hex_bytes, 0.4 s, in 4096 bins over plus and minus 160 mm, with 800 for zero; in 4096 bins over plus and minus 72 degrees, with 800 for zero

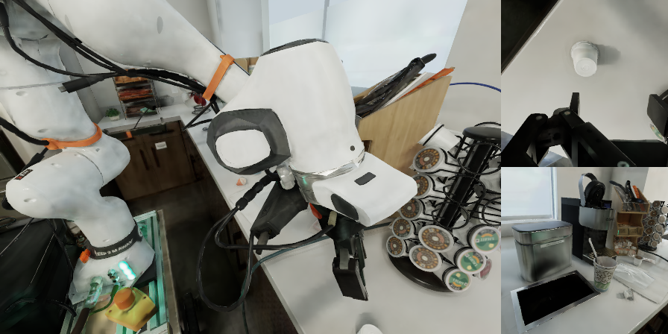R 148 321 199, 31 94 -13, 41 -1 91, 70. Camera 483, -4 49 87, 100 8 0

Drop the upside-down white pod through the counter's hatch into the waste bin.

87A71D9EA80A80F819356
